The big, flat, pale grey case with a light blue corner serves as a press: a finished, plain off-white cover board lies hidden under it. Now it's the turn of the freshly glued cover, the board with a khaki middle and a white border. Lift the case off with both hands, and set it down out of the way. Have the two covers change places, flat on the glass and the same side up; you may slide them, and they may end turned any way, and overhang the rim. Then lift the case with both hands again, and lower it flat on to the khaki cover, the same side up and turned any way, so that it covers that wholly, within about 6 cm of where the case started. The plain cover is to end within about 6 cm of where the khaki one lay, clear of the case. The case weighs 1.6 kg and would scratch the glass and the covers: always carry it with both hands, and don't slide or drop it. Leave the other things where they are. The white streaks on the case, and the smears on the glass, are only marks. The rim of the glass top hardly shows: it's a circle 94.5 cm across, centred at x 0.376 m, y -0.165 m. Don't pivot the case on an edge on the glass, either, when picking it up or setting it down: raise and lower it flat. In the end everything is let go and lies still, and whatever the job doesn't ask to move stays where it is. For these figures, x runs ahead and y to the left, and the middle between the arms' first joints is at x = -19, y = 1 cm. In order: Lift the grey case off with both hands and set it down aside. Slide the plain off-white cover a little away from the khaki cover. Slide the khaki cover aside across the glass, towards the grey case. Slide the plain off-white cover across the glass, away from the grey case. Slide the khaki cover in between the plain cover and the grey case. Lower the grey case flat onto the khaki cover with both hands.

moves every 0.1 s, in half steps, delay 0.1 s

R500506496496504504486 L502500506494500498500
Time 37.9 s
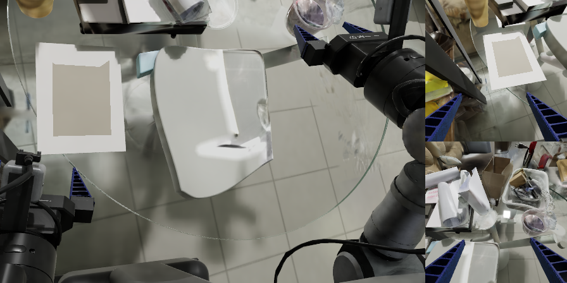C566 R593617336480556580597499525104e614616232 L487656273502561579600502496104e486589157

R498512494493506510486 L501500512490500495500
R499522488487512517464e518496501 L502494532484500493490
R499532482480518523471e526496504 L503496540477498490490
R500540478477520520478 L505488550479496489493
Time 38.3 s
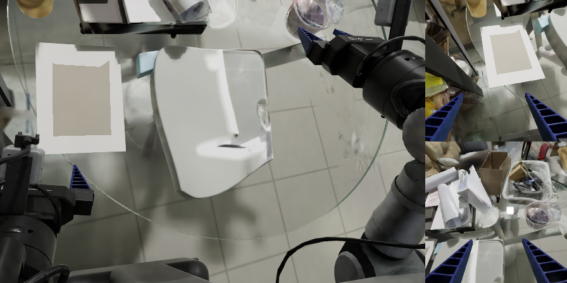C566 R593620334480559578598510518072e615616232 L487657275505570571600497497097e482595163

R498540478478520523491 L507490551481494489500e452560593
R498536478478522525500e508500497 L506492553483492489500e455552597
R502536476478524525500e520498497 L509496551483492487500
R504536474479522521500 L511496551483488487500
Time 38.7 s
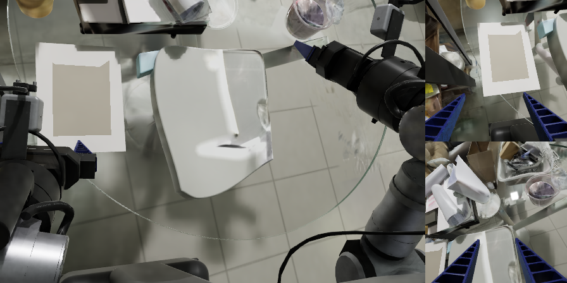C566 R592628329481568571596528499057e615616232 L489657284509580559599487503093e475607181

R500538472479522521500 L511496551483488487500
R500536474479524521500e508500495 L515496551485486487500e487522595
R502536472477526520500e522498496 L513498549485484489500e486514591
R504536470477524518500 L519500545485486489500
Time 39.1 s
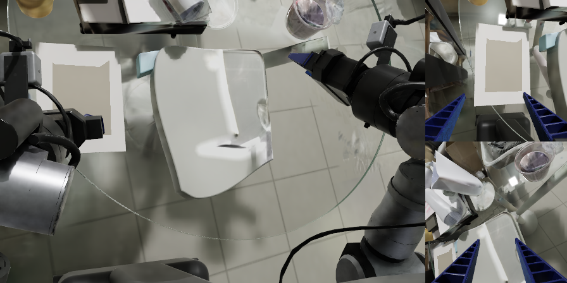C566 R592635324481575563588541478057e616616231 L492656294511586549596479516093e473614201

R502534472479526519500 L521502546483484487500
R502532472479528519500e508500495 L523502546483482487500e492498586
R504532470477528518500e520496495 L521500548485482489500e484490581
R506532468477526514500 L521502544485482491500
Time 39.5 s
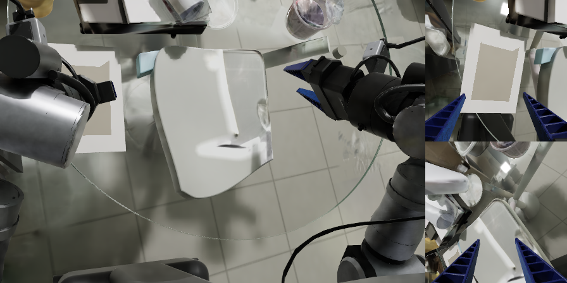C566 R593641318482582555575548454057e616616230 L496657302514591540591472531093e473615218

R504530470477528514500 L525502542483480489500
R504528470479530517500e510498495 L529502540483480489500e501482572
R504528470479530515500e522496494 L527502540485480491500e491476568
R508530466477528510500 L527504538484480493500
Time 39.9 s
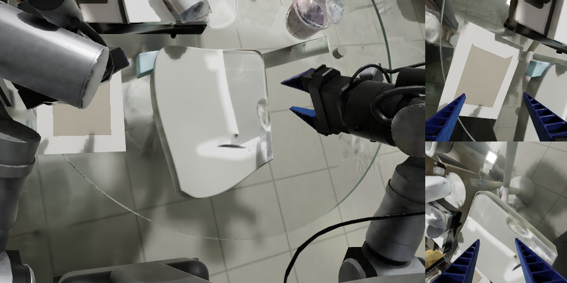C566 R594647312482587545557546432057e617616229 L502658311516594531583470547093e475612232

R504528466477528512500 L534504536483478491500
R504526468479530513500e509498493 L536504537483478491500e512476561
R506524468479532511500e521496493 L532504536484476493500e504470558
R508524466477530508500 L532506532484476495500
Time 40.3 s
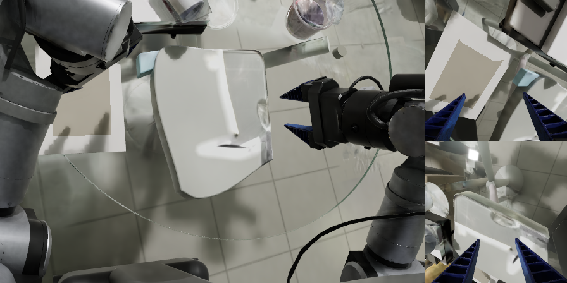C566 R595652306483592535536539415057e618616228 L508658318518596522572472564093e478608245

R506524466477530508500 L538506529484476493500
R506522466477532508500e511498493 L540506529484476493500
R506522466479532509500e523496492 L540506529482474495500e514462553
R510522465480528505500 L542506525482474495500e511460551
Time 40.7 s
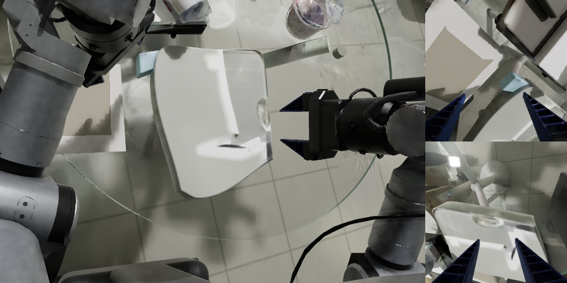C566 R596656300484596524513526404057e619616227 L516660323519597514557477579093e483603254

R506520466480526505500 L533508520486480499500
R504514478486518503500e532492498 L525506512490486499500
R505512482490514501500 L521504509492488499500
R505510484490514501500 L519504509492488497500e502476522
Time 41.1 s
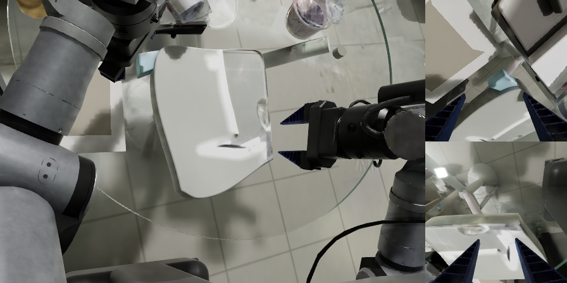C566 R597659294484598515496515401057e624615226 L523661327519598507545484588093e487597262

R503508482490514501500e524492498 L521502509494488498500e498476522
R503506486492512501500e532490500 L509504509496490502500
R503506488494508500500 L512502505496494500500
R501506492 L510502505
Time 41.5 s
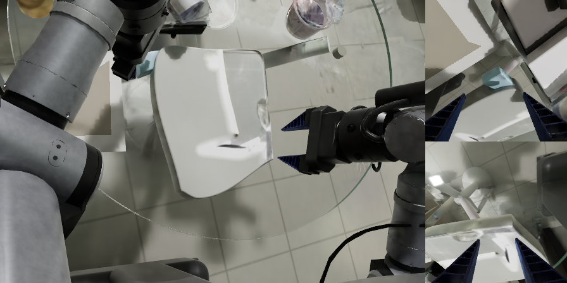C566 R598661292484598511486509401057e628613226 L526662328520598505538488592093e488594265

R503506492496504502500e530488502 L510502505498496500500
R503504492494506502500e538484503 L510500505496494500500e497482514
R507506490494506500500 L512500505496492500500e495480516
R498504494496506500500 L502502506498494502500
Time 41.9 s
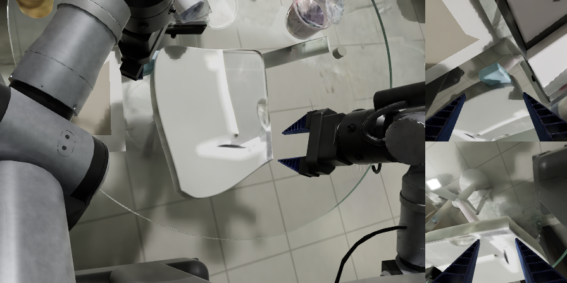C566 R599662290484598509482506402057e633612226 L529662329521598503534490593093e489591267

R500502496e520490501
Re522490502
hold
hold
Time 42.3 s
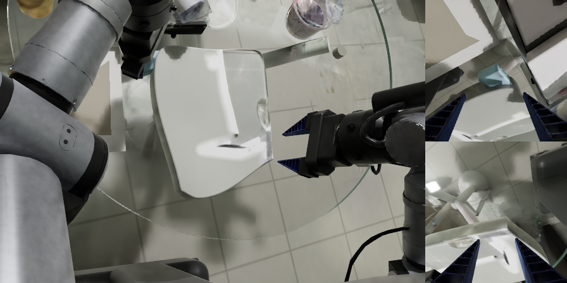C566 R599662289485599508480504402057e635610226 L529663329520598502533491594093e488590268

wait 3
Le479482511
Le460460521
L488502501e458446525
L490504499e466440528
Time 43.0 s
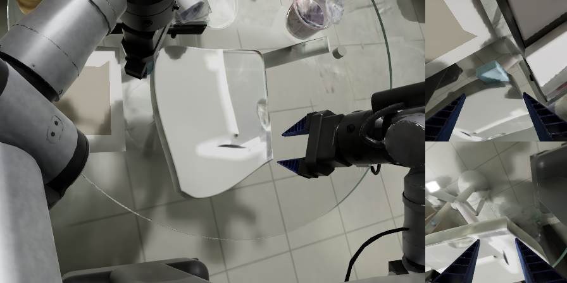C566 R599662289485599508480504402057e635610226 L530662329522597502532490594093e485587270

L481500511e470428530
L472494522504492504500e474418532
L472492526504490502500e482406533
L477494520502490500500e492398536
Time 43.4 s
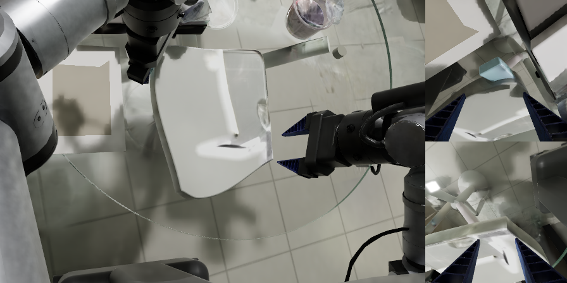C566 R599662289485599508480504402057e635610226 L533663327521598500538492592093e482578274

L468496522502488500500e490408529
L462496525504484502500e488418525
L456496529504482502500e487428521
L452494529504482502500
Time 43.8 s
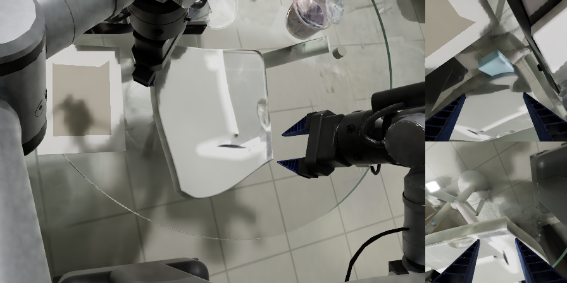C566 R599662289485599508480504402057e635610226 L535663326522598499541492591093e483573276

L450494531504480502500
L460494525502480500500e487454511
L468494522502484500500e491456511
L460494527502484502500
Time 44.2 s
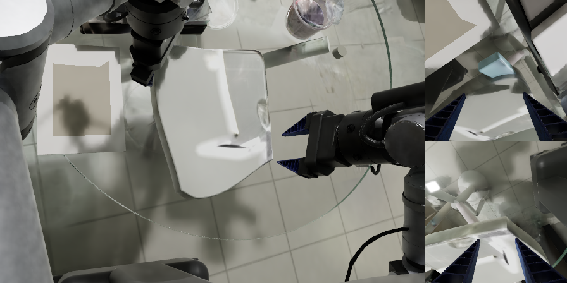C566 R599662289485599508480504402057e635610226 L534663326521598500540492591093e482570277

L458494529502480500500
L458494529504480500500
L471498516502488502500
L484502501498494502500
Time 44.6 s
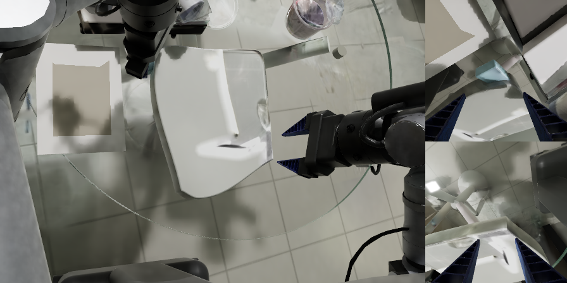C566 R599662289485599508480504402057e635610226 L531662329521598503535490593093e481567278

L486504499
L490502501
L494502502
hold
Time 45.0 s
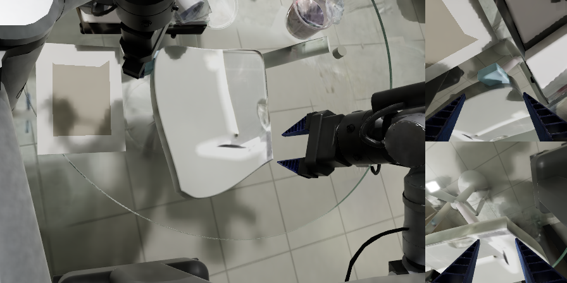C566 R599662289485599508480504402057e635610226 L529662329520598502534491594093e481566278

hold
hold
hold
R498510500 L502510500
R498518500 L502522500
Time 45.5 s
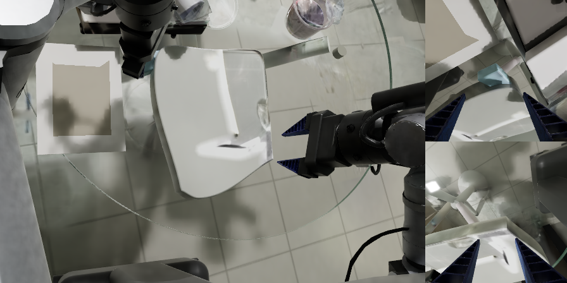C566 R599662289485598508480505402057e636610226 L529663330520598502533491594093e482566278

R500532496e523488492 L502542496
R498540494e527486492 L502554494
R503530492 L500538494
R500526496 L500530496
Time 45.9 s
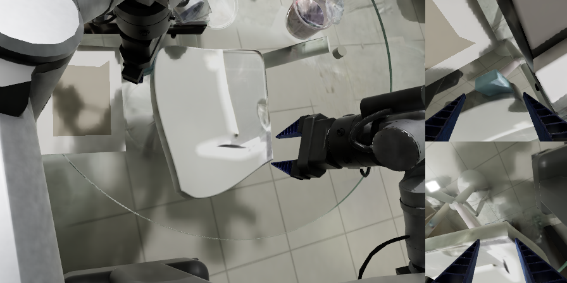C566 R598668289484598508480505402057e638609225 L530670329520598502534491594093e485571278

R502526500500502500500 L502532498
R498526496e512492497 L504532494
R494518498500500500492e516492503 L502522496500500498492
R496514500500500500492 L506516496500500498492
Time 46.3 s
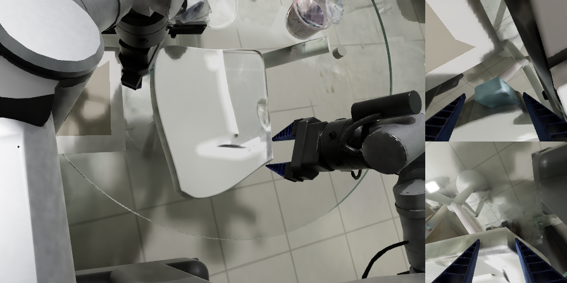C566 R598672289484598508479505402056e639608224 L531675329520598502534491594092e489575277

R492506503500500502490 L513510493498500500490
R490500505500500500494 L517504491498500498494
R492498505 L517500493
R489496507502500502500 L519500491
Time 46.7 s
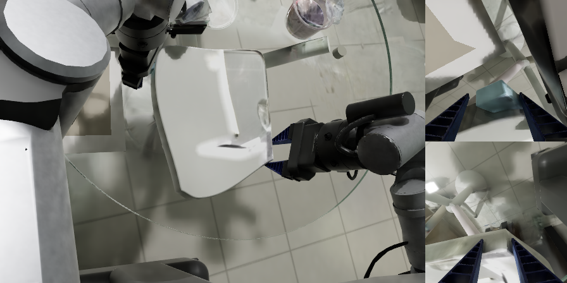C566 R597674289484598508479504402046e640608224 L531677329520598502534491594082e490576276

R487496507e510494507 L523500490
R485494509504500504500e512494507 L527500488496502496500
R483494511504498504500 L529500488496504494500
R481492511504498504500 L531498486496502494500
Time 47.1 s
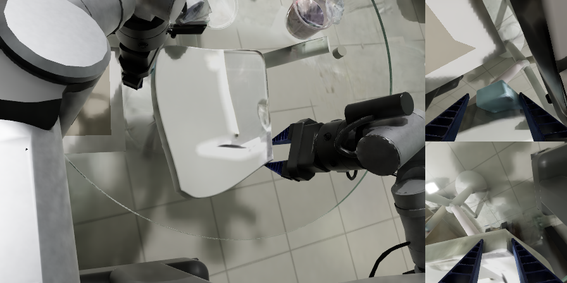C566 R597674288485599507479504402046e641607225 L531677329519598502534491594081e490576276

R481492511504498504500 L529498486496502494500
R483494511504498506500 L529498486496502494500
R483494511504498506500 L529498486498502494500
R483492511504500504500 L529498486498502494500
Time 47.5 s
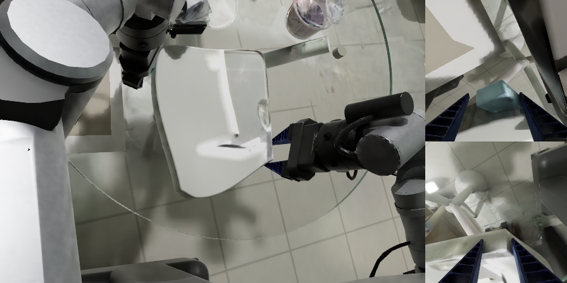C566 R597674288484599507479504402046e641607225 L531677329520598502534491593081e491576276

R483492511 L529500486496502494500
R483492511504500504500 L529500486496502494500
R483492511504500504500 L529500486496500494500
R483492511504498504500 L529500484496500494500
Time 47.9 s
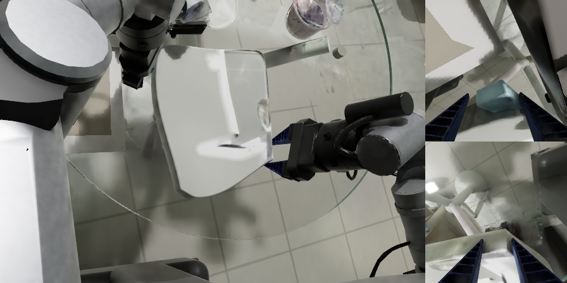C566 R597674288485599507479504402046e641607225 L531677329520598502535491593082e490576276

R483492511504498504500 L529500484496502494500
R483492511504498504500 L529498484496502494500
R483492511504500504500 L529498484496502496500
R483492511504500504500 L529500484496502496500
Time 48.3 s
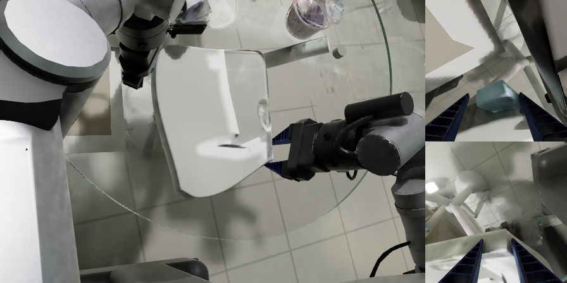C566 R597674288485599507479504402046e641607225 L531677329520598503534491594081e490576276

R483492511504498504500 L529500484496502494500
R483492511504498504500 L529500484496502494500
R483492511504498504500 L529498486496502494500
R479490513506500506500 L531496486496504494500
R475486516506500506500 L533492486496504494500
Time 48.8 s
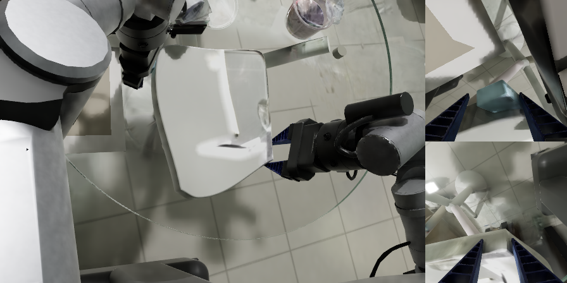C566 R597674288485599507479504402046e641607225 L531677329520598502534491594081e490576276

R475474516506500506500 L533480488498502494500
R475462516506498506500 L533468488499502492500
R479450519508498507500 L535458488499504492500
R483448519508498507495 L537456487496502494500
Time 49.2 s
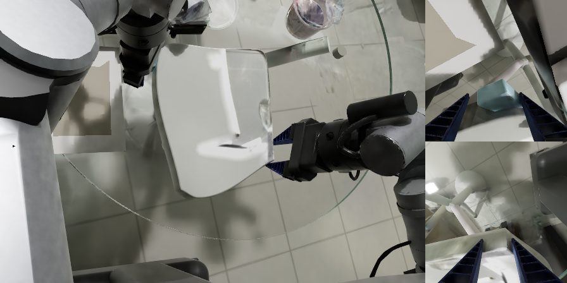C566 R597671288485599507479504402046e642606226 L531674329520598503534491594082e487574277

R505456516508492507495e533476512 L552462473497498492500
R523464514506488506500e548466507 L565470460497494488495
R543478509506484504506 L580478449495492484495
R548488505506484506500 L586486444495490484500
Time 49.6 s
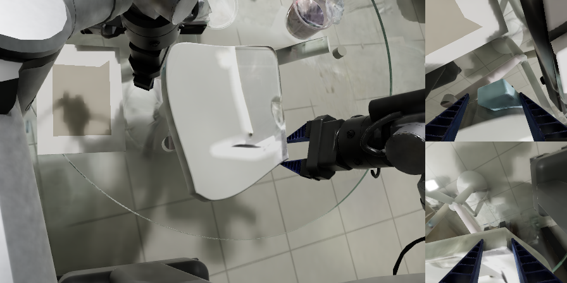C566 R603665288484598507484504401045e649602226 L535669325522597503528491595082e482569278

R540492507504488506500 L580488451497492484506
R540492507504488506500 L580486449497492484500
R545490509506486506500 L584486448497488484500
R548494505504488504500 L586484446497490482500
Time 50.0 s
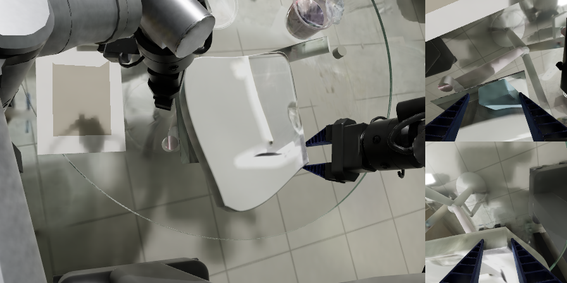C566 R616665287483598505495505400044e655596223 L545669317528596504518491598081e480568277

R546494505504486504500 L584484446499490482500
R548492505504484506500 L586484444499490482500
R546494505502488506500 L586482446497492482500
R544496505502488504500 L586482446499492482500
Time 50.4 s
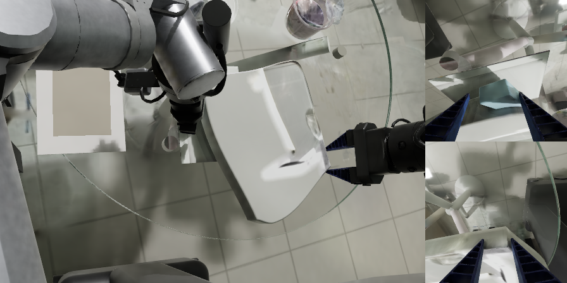C566 R629665285483598503506504400044e660590221 L555669308534594507506491599080e480567278

R548494505504486504500 L588484444499490482500
R546494503502488504500 L588482440499492482500
R546496505502488506500 L586480442499492482500
R546496505502486506500 L586482438497490482500
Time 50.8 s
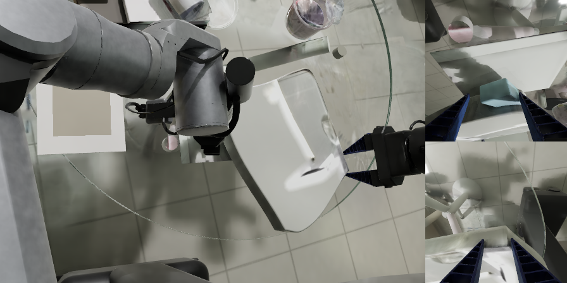C566 R640665285483599502515504401043e663587221 L565669302538592511497490599080e482568278

R546496505504488504500 L588480438497492482500
R544494507504488504500e503496510 L588478440499492480500
R544494505502486504500 L590478440499490480500
R540496505502488506500 L586478440497490482500
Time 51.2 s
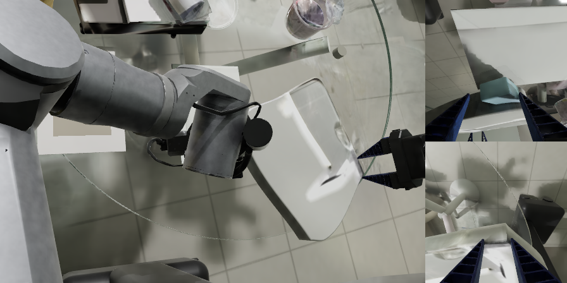C566 R654666283483599500527504404043e665583223 L577669291544589516485490598080e485577275

R538494507502488506500 L586476444499490482500
R540496505502486506500 L588476444501490482500
R532496504502488504500 L582474447499494482500
R530498502500490506500 L580476449499492482500
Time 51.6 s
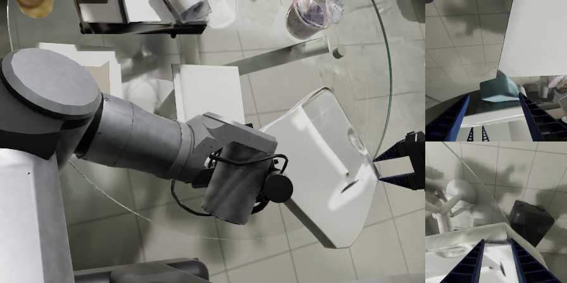C566 R666666283483599498536504407043e666581226 L588669282547586521474490596080e490588269

R534500504502486506500 L584478448501490482500
R516500503500492506500 L567478462501496484500
R502508504500496506500 L552488473501498488500
R499514508502494506500 L550496479503496488500
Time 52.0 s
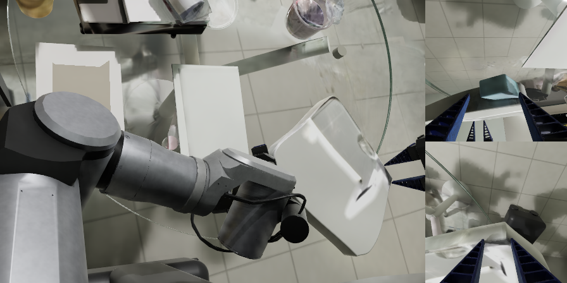C566 R675666282483599496543504410043e666580230 L597670275550583525467491594080e496596264

R496520502502498506500 L544498477501500490500
R486520503 L531500486499502492500
R486516505500500504514 L521500493498502494500
R484518503 L513506491
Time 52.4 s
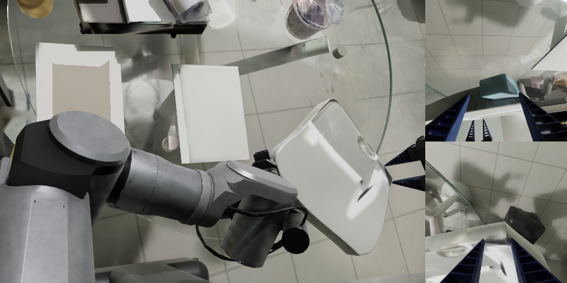C566 R677669282484599497544504410046e665581232 L600673274551582527465491593080e499599261

R486516499500500504496 L503510492498500498514
R492510495500500502488 L497512492498500502500
R500500500500500500491 L500500500500500500495
R500500500 L500500500500500500488
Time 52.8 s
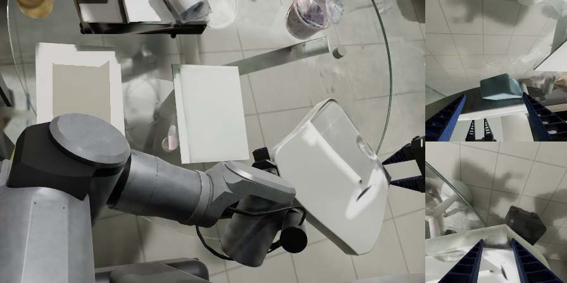C566 R676671283483598497544504410046e665582233 L601674274551582527465491593090e499600260

L504496498500500498492
L504498498
L504498498
R498500500500500500515 L504498498500500500511
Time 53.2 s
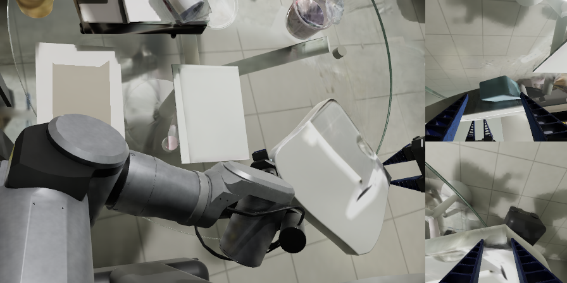C566 R677671282483599497544504410045e665581233 L600674274551582527465491593085e499600260

R500500502500500500515 L502496498500500500511
R504496502500500500510 L498496498500500500508
R506494502 L492494497
R508480505 L480488497502504506500
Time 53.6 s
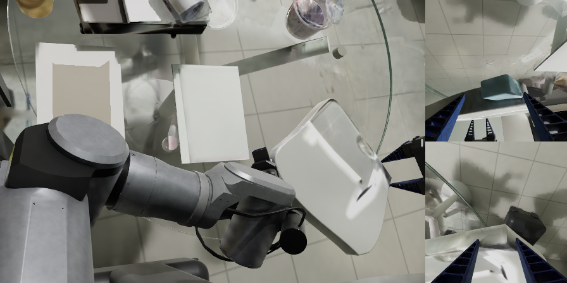C566 R677671283483599496544504410059e665581233 L600673273551582527466491593095e498599260

R508468505 L472484494501508510500
R502462506 L467480508505514518492
R494464504 L465478516504518524492
R469478510500504498492 L468476530506522528487
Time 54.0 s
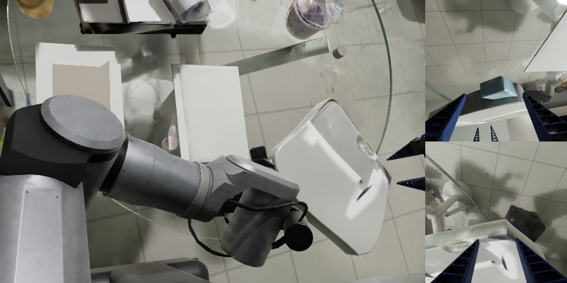C566 R677665283483598497544504410059e666579232 L594671273544586524474487596090e497595265

R447490512500506498492 L467478536508524529491
R431498513500506498489 L469482540508524527486
R431500515500506498493 L467486536504522524490
R449502511 L476490528503514516494
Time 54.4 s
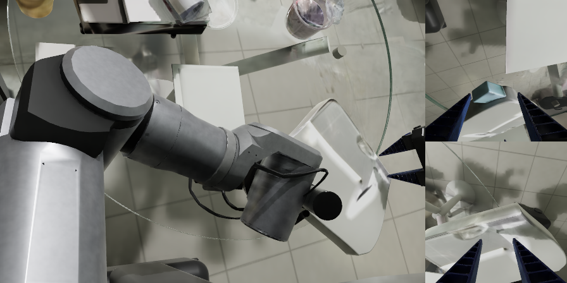C566 R668663286484599497539504408050e666580230 L588668278532592521492480598076e500585272

R449502511500504498500 L478490525503514514489
R439500514500508496500 L474492522503520518490
R437500512500504498500 L474492528505518518494
R439498514500504498493 L474494526503518516489
